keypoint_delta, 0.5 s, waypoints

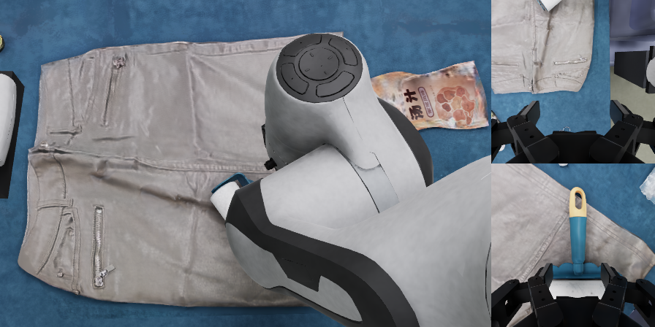R 72 758 246, 4 100 2, 58 -1 -81, 60. L -247 553 172, 1 100 0, -1 0 -100, 85. Camera 869, 0 94 34, 100 0 0

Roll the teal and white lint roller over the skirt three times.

R502474498497499504502500496
